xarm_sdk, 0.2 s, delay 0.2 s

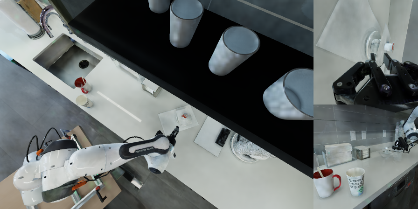R 765 -283 87, 78 25 -57, 55 16 82, 26. Camera 593 -266 982, 19 23 -95, 78 -63 0
arm.set_servo_cartesian([765.1, -282.9, 86.5, 124.8, -0.8, 107.4])
arm.set_gripper_position(250)

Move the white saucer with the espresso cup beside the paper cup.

arm.set_servo_cartesian([767.0, -286.4, 74.5, 126.2, 0.1, 107.1])
arm.set_gripper_position(240)
